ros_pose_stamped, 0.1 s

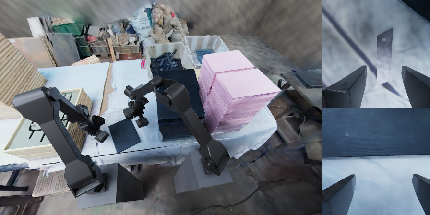R 335 87 83, -10 26 -96, 94 33 -1, 61. L 283 334 36, 0 0 -100, -60 -80 0, 37. Camera -80 -8 766, 58 -9 -81, -14 -99 0
right_pose: {position: {x: 0.3347, y: 0.0874, z: 0.0828}, orientation: {x: -0.573, y: -0.808, z: -0.079, w: 0.116}}
right_gripper: {position: 0.0605}
left_pose: {position: {x: 0.2832, y: 0.3336, z: 0.0356}, orientation: {x: 0.948, y: -0.317, z: -0.001, w: 0.002}}
left_gripper: {position: 0.0372}

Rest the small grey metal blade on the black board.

right_pose: {position: {x: 0.3347, y: 0.0870, z: 0.0828}, orientation: {x: -0.573, y: -0.807, z: -0.078, w: 0.115}}
right_gripper: {position: 0.0602}
left_pose: {position: {x: 0.2841, y: 0.3324, z: 0.0297}, orientation: {x: 0.949, y: -0.317, z: 0.001, w: 0.003}}
left_gripper: {position: 0.0383}
